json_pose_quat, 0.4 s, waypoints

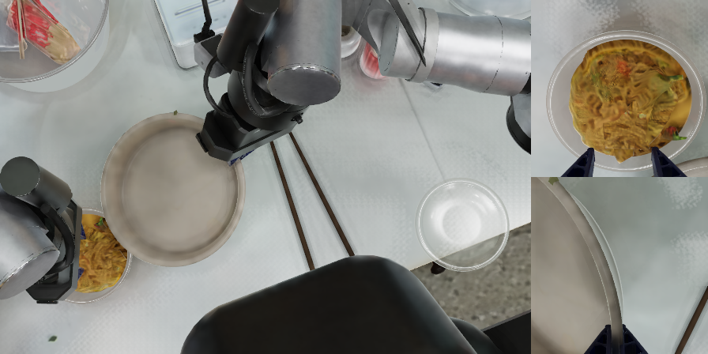R 333 -41 128, -5 36 -93, 16 -92 -36, 7. L 293 179 111, -1 0 -100, 93 -38 -1, 38. Camera 137 -8 1063, 17 -6 -98, -36 -93 0
{"right": {"position": [0.333, -0.041, 0.128], "rotation": [0.185, -0.979, -0.082, 0.008], "gripper": 0.007}, "left": {"position": [0.293, 0.179, 0.111], "rotation": [0.003, -0.830, -0.558, 0.004], "gripper": 0.038}}

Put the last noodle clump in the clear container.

{"right": {"rotation": [0.186, -0.979, -0.082, 0.009], "gripper": 0.000}, "left": {"position": [0.294, 0.179, 0.122], "rotation": [0.002, -0.830, -0.558, 0.002], "gripper": 0.039}}
